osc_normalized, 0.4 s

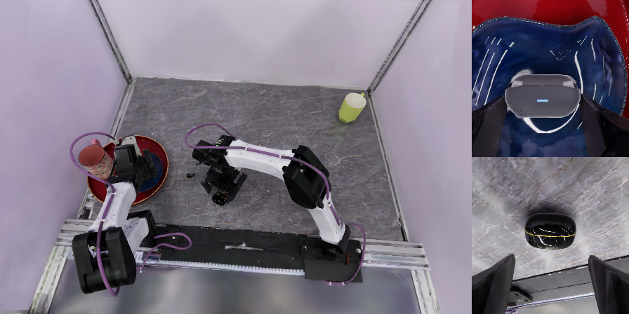R 153 79 52, 0 0 -100, -43 -90 0, 72. L 223 377 45, 64 27 -72, 40 -92 1, 68. Camera -191 6 919, 50 3 -87, 7 -100 1

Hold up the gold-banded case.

[0.000, 0.000, 0.000, 0.000, 0.000, 0.000, -0.73, 0.000, -0.002, 0.003, 0.000, 0.000, 0.000, 0.34]
